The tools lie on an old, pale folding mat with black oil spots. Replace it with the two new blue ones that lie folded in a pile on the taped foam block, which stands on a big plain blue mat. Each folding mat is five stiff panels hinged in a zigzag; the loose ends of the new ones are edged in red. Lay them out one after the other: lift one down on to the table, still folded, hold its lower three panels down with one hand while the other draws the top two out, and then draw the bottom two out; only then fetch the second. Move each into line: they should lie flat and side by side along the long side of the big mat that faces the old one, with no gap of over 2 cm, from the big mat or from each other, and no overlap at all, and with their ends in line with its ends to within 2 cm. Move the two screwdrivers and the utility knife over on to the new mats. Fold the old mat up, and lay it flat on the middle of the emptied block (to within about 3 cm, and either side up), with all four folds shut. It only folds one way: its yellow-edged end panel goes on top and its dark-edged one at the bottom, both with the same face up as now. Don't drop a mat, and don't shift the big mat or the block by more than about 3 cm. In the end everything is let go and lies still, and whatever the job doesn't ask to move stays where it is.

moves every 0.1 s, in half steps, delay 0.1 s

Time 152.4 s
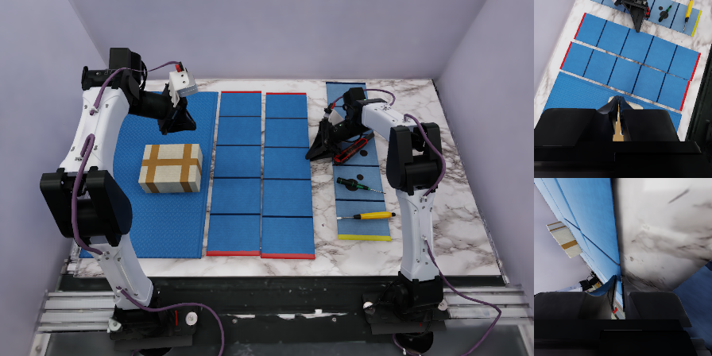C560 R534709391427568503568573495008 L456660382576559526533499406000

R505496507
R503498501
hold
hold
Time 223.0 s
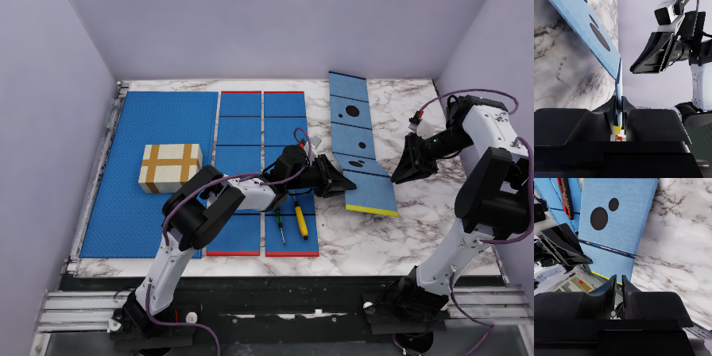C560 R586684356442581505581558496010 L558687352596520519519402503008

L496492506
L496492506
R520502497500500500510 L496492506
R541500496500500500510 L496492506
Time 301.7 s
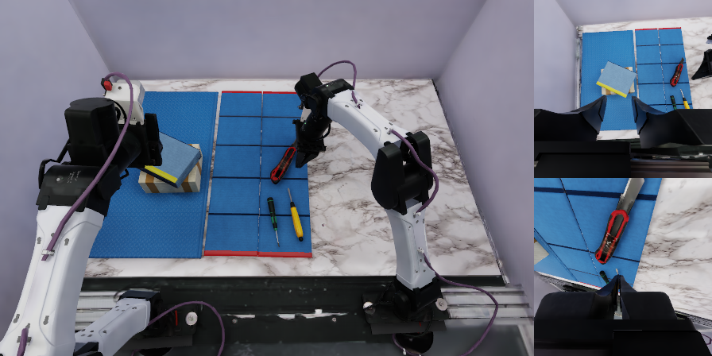C560 R524694374474597502597526501000 L437639354503554584600501496048

R515542488492502496500
R514542486492502496500
R515538488493504498500
R515538488493504498500
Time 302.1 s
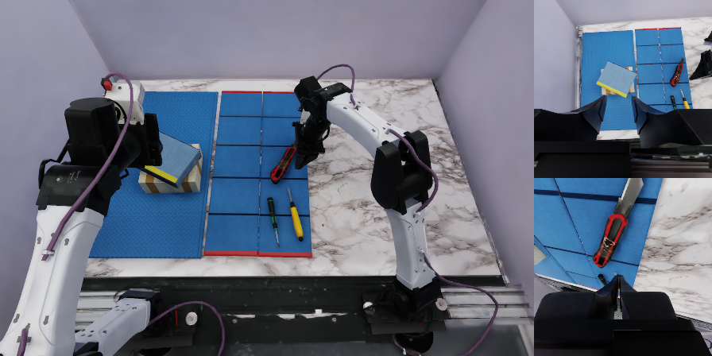C560 R524697375474597503597526501000 L437639354503554584600501496048

R514538486491502499500
R513528489493502498500
R512524487493502498500
R514522485490502497500
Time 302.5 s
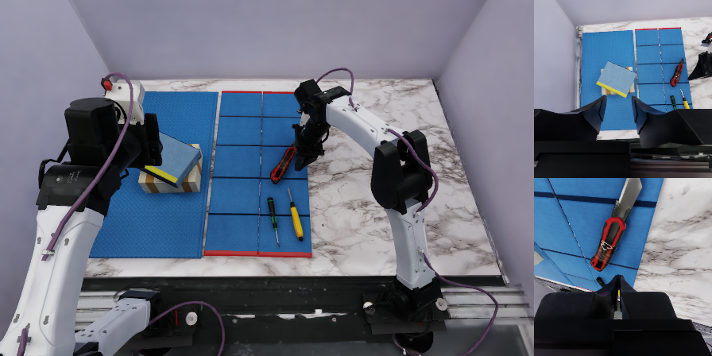C560 R524699375474597503597526501000 L437639354503554584600501496048

R515522482490504497500
R515520482490504497500
R515520482490504497500
R514514485490502497500
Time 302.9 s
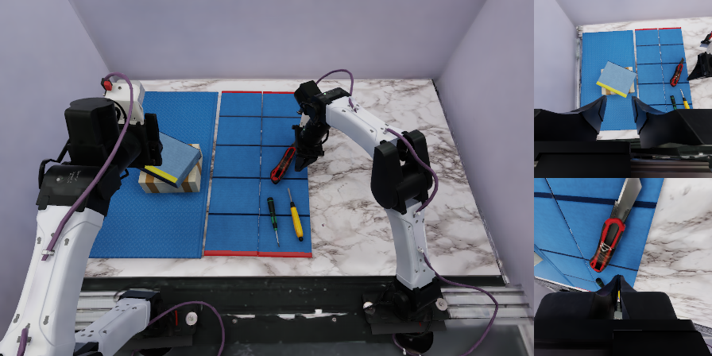C560 R524701374474597503597525501000 L437639354503554584600501496048

R508506493493502498500
R504502494
R502502493
R500498494
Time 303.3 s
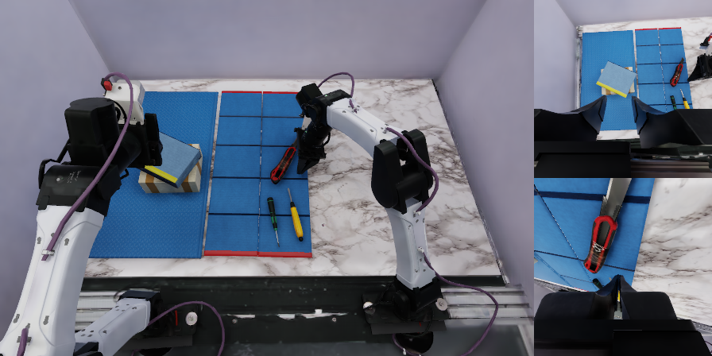C560 R526702374475597501597525500000 L437639354503554584600501496048

R501496496
R499496498
hold
R497496503
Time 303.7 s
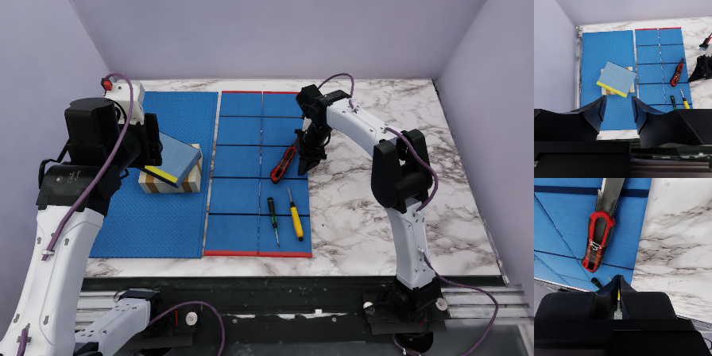C560 R526703373476597499597524499000 L437639354503554584600501496048

R496494506
R497496503
R497496503
hold
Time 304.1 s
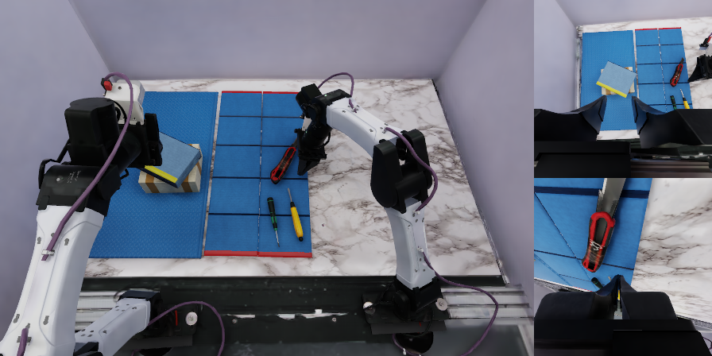C560 R526702373476597499597524499000 L437639354503554584600501496048

hold
R499516503
R497530503
R497534503
R498542501
R501546497
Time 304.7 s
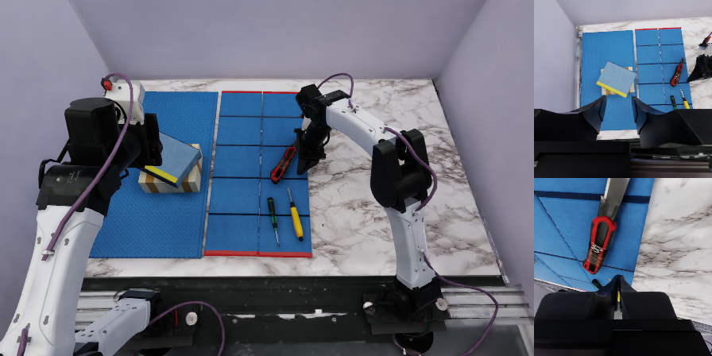C560 R526703374476597500597524499000 L437639354503554584600501496048

R501540496
R501536497
R499534498
R499528498
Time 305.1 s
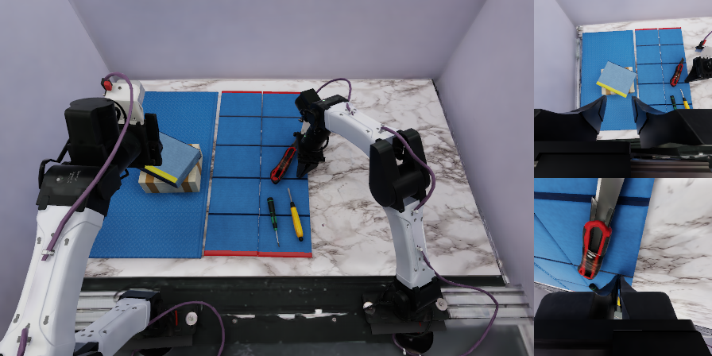C560 R526707374476597500597524499000 L437639354503554584600501496048

R501524496
R502520495
R502518495
R504518492
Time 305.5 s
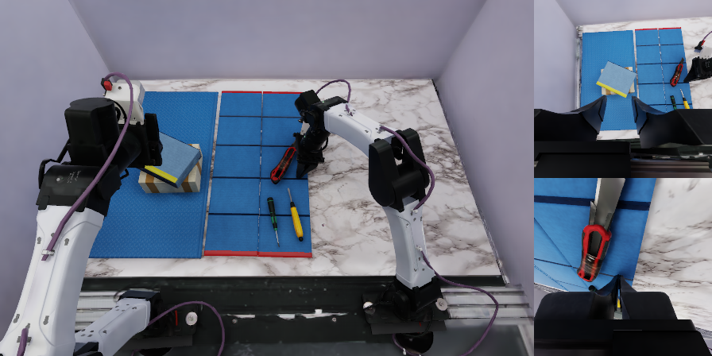C560 R526708374476597500597524499000 L437639354503554584600501496048

R506518494
R510516492
R511512494
R514512491
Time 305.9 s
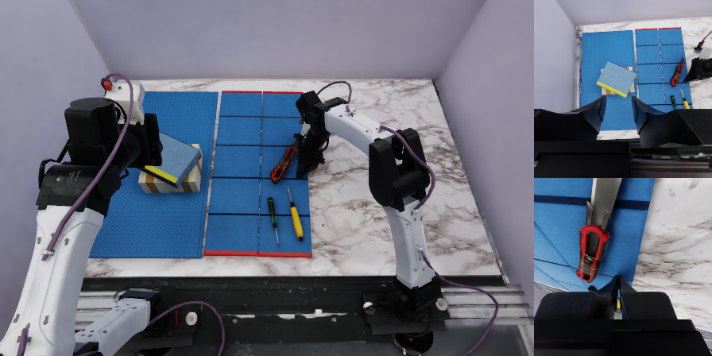C560 R526709374474597499597526499000 L437639354503554584600501496048

R516512490
R516512490
R516512490
R516512490
